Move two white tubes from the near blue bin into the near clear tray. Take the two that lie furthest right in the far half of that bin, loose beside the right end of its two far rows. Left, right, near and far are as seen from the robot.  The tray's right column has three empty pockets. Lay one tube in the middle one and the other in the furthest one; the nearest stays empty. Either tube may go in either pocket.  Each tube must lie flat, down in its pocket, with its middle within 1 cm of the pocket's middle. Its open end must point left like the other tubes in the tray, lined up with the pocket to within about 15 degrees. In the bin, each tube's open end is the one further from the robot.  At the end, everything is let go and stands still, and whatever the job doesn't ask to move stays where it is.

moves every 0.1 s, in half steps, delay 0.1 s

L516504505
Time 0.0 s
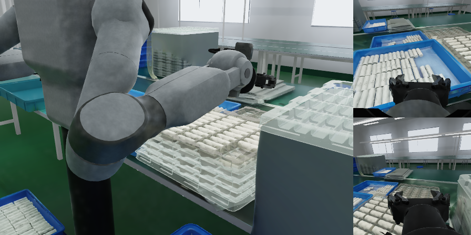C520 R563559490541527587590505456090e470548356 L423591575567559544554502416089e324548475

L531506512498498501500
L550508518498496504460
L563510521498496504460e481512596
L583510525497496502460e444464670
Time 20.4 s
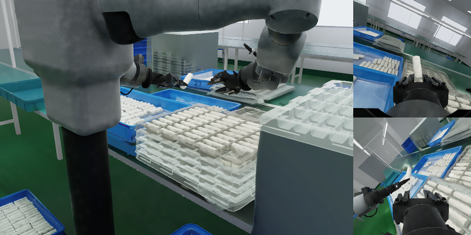C520 R528572536451532581571569516045e551497397 L512574563578529556563461433026e370560565

R471496561505508514500 L536498448498498491490
R475498551503506510500 L530498460500498493490
R483498537503504508500 L523500468500500493490
R487496530502502506500 L515502477
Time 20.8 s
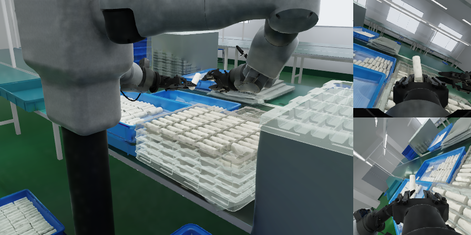C520 R524571547453525584566574514045e554497405 L519573554579524557561457433026e378568559

R493498515 L506502488
R500498507 L502500493
R502498503
R502496503
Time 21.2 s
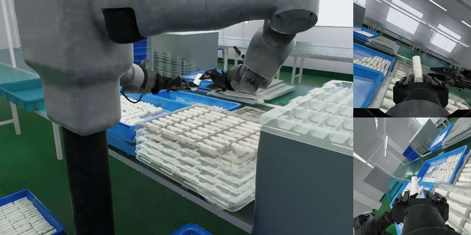C520 R523571548453525585565575514045e555498409 L520573552579524557561457433026e379570558

R504496502
R503496500
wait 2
R493500515499496498500
R486502528495492496500
R475506541493490498500
R472508546493490498500
R476510538496494498489
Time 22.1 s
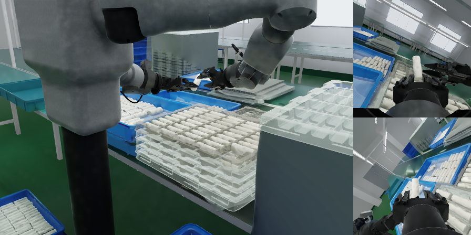C520 R520572555449529581565574515045e557497416 L520573552579524557561457433026e380570557

R480510527499496498489
R488508511499498498467
R494504505500500500472
R498500501500500500482 L500500500500500500519
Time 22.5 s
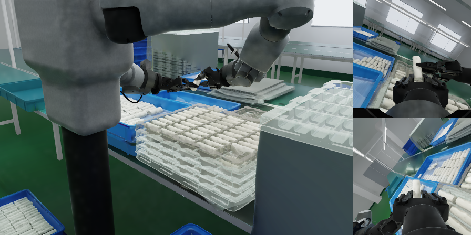C520 R518573558448530580566574515024e558497421 L520573552579524557561457433026e380570557

R498500501500500500486 L500500500500500500519
R498500501500500500486 L500500500500500500516
R497502500500500500486 L500500500500500500505
hold
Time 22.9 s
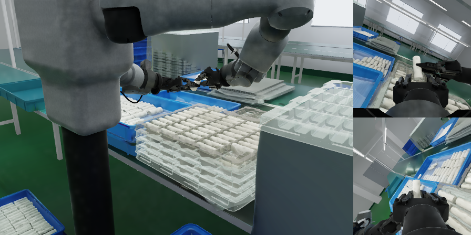C520 R518573558448529580566574515024e558497421 L520573553579524557561457433043e379570558

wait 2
R500502500 L492492499
R503502500 L483482497
R506502488 L470472500
R509502476 L462466503
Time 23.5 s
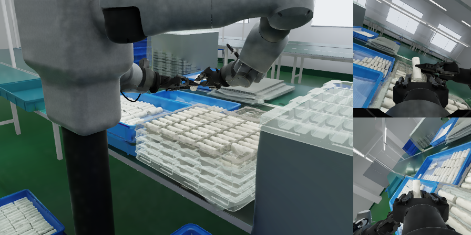C520 R517573558448529580566574515024e557497419 L517571552579524557561457433043e376568558

R516502454498498497490 L448464514
R519500439497494492490 L438462521
R528498420496492488490 L438470531e422462508
R531500405495490484490 L443476534e421460504
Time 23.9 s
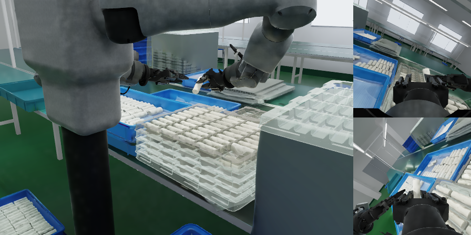C520 R520575546446534576569571517024e555496410 L506564555579524556561457433043e366562561

R538498390495488479490 L452490536
R540498383493486478490 L461492531
R544498381495486476490 L472494523
R542500382495484476490 L480496520
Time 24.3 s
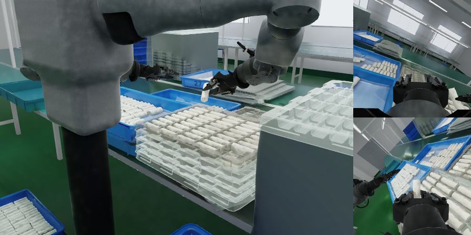C520 R526577522443548567577560523024e549496393 L498563561579524557561457433043e356555562

R542504382494484475490 L490496510
R542506382494482472490 L496498505
R539510384495480469490
R538512387493480468490
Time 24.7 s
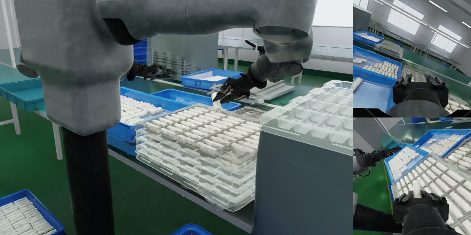C520 R534581496445564554583545532024e540502377 L496563562579524557561457433043e353553563

R534516395492478466490
R533520403492478466490
R525526417492476466490
R521532427492474466490
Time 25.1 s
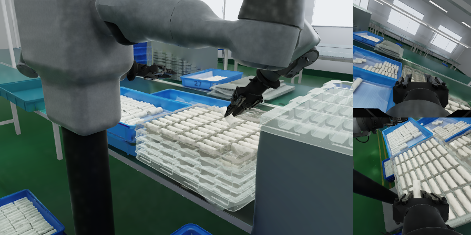C520 R542586475455580539586526545024e531510368 L496563563579524557561457433043e353553563

R514538438489474466490
R511544447489474466490
R503544463491474467490
R500546473490476470490
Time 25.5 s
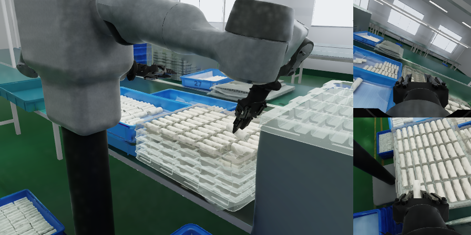C520 R547594464472592526580508560024e527513364 L496563563579524557561457433043e353553563

R497538485492482476490e502482499
R494530492494486485490e507478502
R495518494495492494490
R496506498
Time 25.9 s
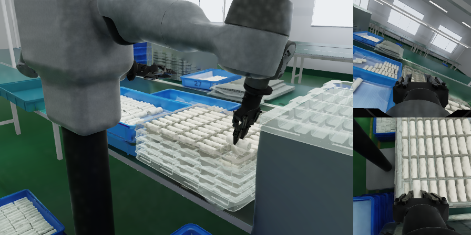C520 R547599463481596519574501567024e527511364 L496563563579524557561457433043e353553563

hold
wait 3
R500510500
R499518498
R498530497
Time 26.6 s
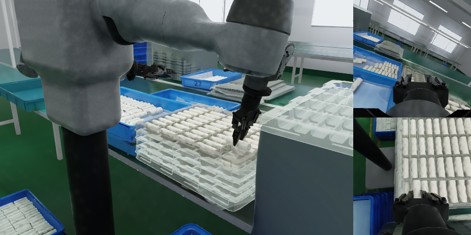C520 R547601463482596520574500567024e527511364 L496563563579524557561457433043e353553563

R498536497
R496532495
R496526495
R498518497
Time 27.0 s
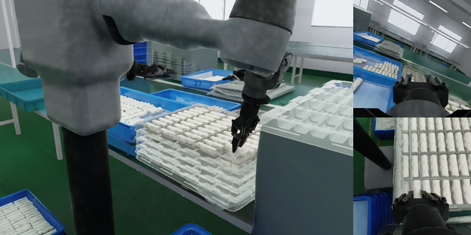C520 R547606463482596520574500567024e528510365 L496563563579524557561457433043e353553563

R498514497
R499508498
R499504498
hold
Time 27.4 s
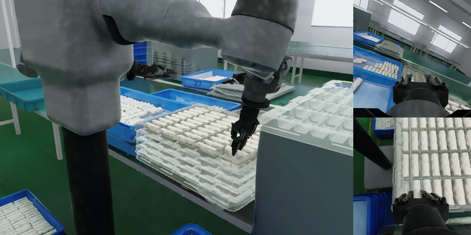C520 R547608463482596519574501567024e529509365 L496563563579524557561457433043e353553563

hold
R499502498500500500514
R499502498500500500506
hold
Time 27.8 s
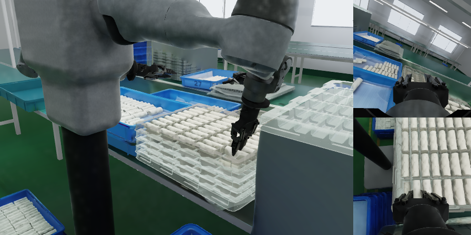C520 R547608463482596520574500567031e529509365 L496563563579524557561457433043e353553563

hold
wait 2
R499496498
R499490498
R500480500
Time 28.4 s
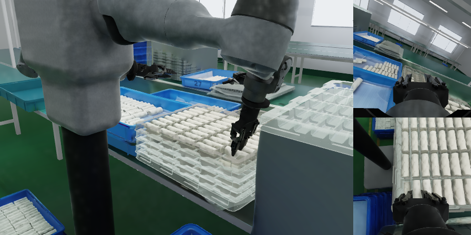C520 R546608462481596519574502568029e528510365 L496563563579524557561457433043e353553563

R506472505
R508460504
R508452504
R511446504500500497526
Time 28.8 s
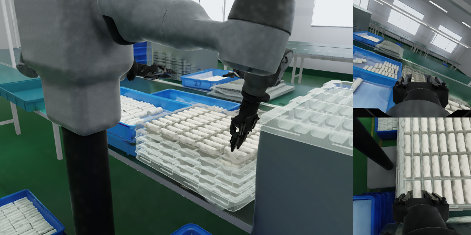C520 R546601462480596518574502568029e527511364 L496563563579524557561457433043e353553563

R512444503502500496526
R514454502503500498519
R514466499503502498505
R513482500
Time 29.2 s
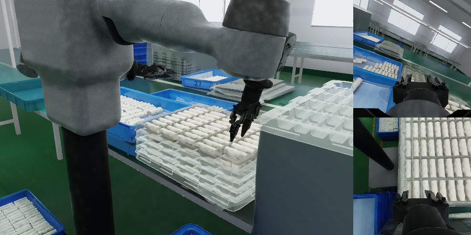C520 R547593461481596518573502568054e526512363 L496563563579524557561457433043e353553563

R510490503e500490500
R505496504e503488500
hold
hold
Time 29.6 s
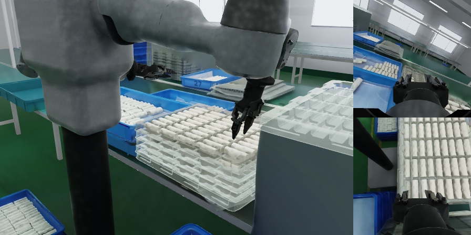C520 R548592461481596519574501567054e525511363 L496563563579524557561457433043e353553563

R502496503
R502498503
hold
hold
hold
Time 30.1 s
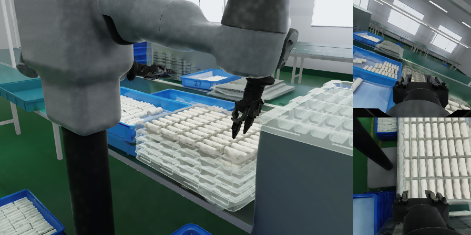C520 R548592461482596519574500567054e525511363 L496563563579524557561457433043e353553563

hold
hold
hold
hold
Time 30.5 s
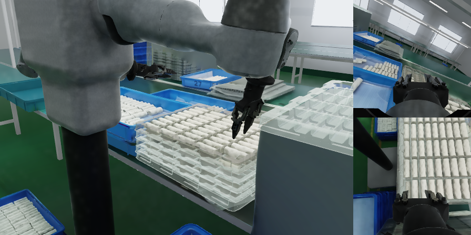C520 R548592461482596519574500567054e525511363 L496563563579524557561457433043e353553563

hold
hold
hold
hold
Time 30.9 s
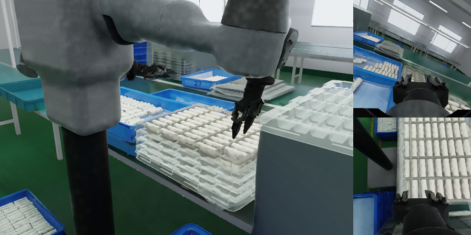C520 R548592461482596519574500567054e526511363 L496563563579524557561457433043e353553563

hold
hold
hold
hold
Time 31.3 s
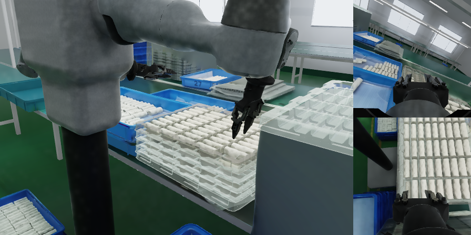C520 R548592461482596519574500567054e526511363 L496563563579524557561457433043e353553563

done
